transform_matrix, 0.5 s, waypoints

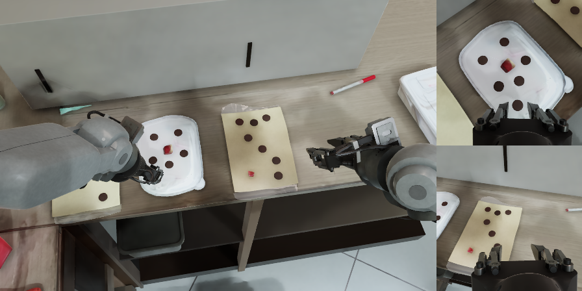R 497 -255 154, 62 16 -77, 26 -97 0, 53. L 543 115 41, 26 -22 -94, -64 -77 0, 35. Camera 118 27 916, 48 -8 -88, -16 -99 0
right matrix: 0.744 0.256 0.617 0.497 0.196 -0.967 0.165 -0.255 0.638 -0.002 -0.770 0.154; gripper: 0.053
left matrix: 0.723 -0.641 0.259 0.543 -0.603 -0.768 -0.216 0.115 0.337 0.000 -0.942 0.041; gripper: 0.035

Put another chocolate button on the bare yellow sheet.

right matrix: 0.745 0.256 0.616 0.497 0.195 -0.967 0.166 -0.255 0.638 -0.003 -0.770 0.154
left matrix: 0.725 -0.638 0.259 0.542 -0.600 -0.770 -0.217 0.115 0.337 0.002 -0.941 0.013; gripper: 0.036
